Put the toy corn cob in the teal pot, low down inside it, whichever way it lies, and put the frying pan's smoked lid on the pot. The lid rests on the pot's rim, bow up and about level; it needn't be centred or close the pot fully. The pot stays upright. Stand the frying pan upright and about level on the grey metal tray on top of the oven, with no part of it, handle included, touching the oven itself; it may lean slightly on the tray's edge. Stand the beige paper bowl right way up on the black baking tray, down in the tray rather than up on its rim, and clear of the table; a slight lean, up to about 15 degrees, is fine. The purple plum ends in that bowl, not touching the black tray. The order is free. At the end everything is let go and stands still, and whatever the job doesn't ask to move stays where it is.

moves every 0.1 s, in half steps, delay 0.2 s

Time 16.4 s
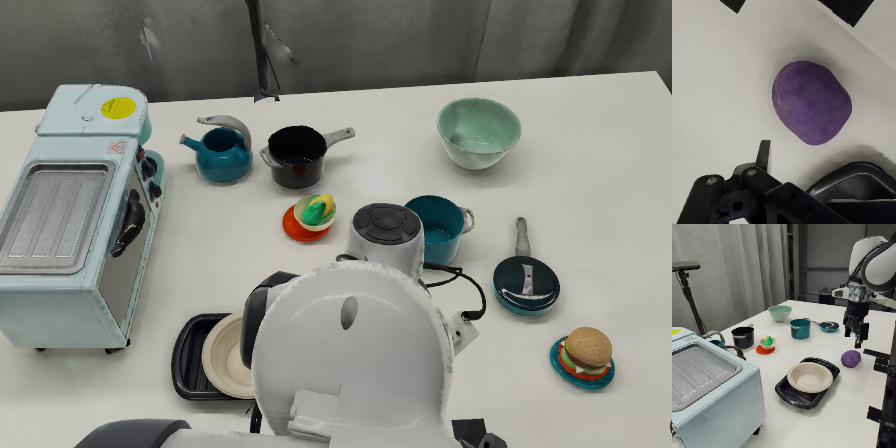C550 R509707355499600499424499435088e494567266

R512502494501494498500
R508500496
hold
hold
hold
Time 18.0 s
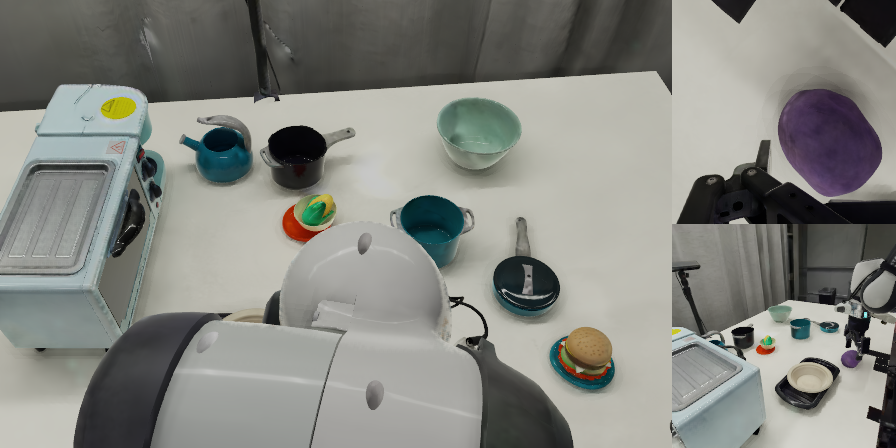C550 R512722353500600500427500432088e495569281

R500516503
R500512503
R500508503
R499504502
R499502502500500500460
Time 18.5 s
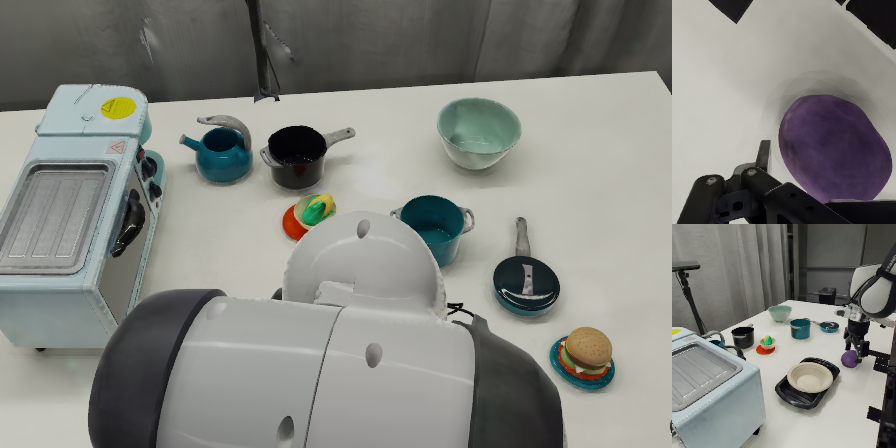C550 R513725353500600500427500432088e495570285

R499502502500500500460
R499502502500500500460
R499502502500500500460
R500502500500500500460
R500502500500500500460
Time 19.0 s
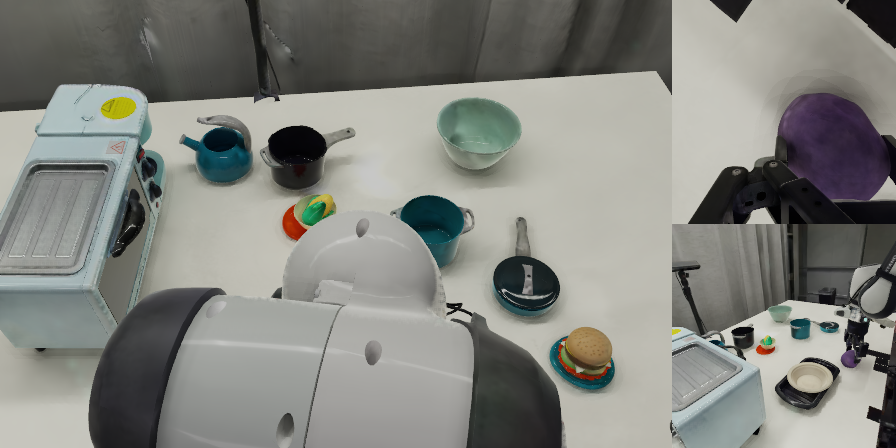C550 R512725353500600500427500432063e495570285

R500500500500500500460
R500500500500500500460
R500500500500500500460
R500500500500500500460
R492470504500504500490
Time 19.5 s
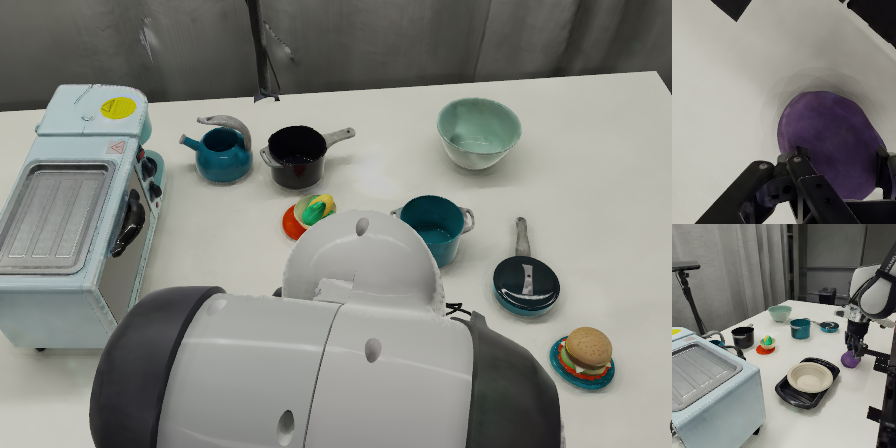C550 R512725353500600500427500432042e495570284

R484438508500508500490
R450418520500510500490
R422424527500514500490
R416454532498512499490
R434470528498510499490
